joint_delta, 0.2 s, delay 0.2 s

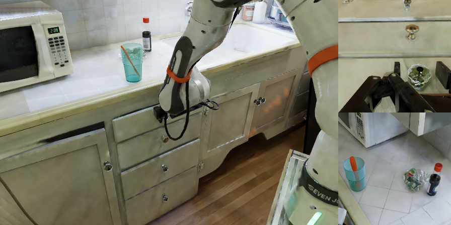R joints -20 45 -3 -120 1 187 4, 577 -255 -155, 31 -17 -94, 46 89 -1, 55. Camera 107 510 484, 42 -71 -56, -86 -51 0

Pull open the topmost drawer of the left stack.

R484498511500488498494499
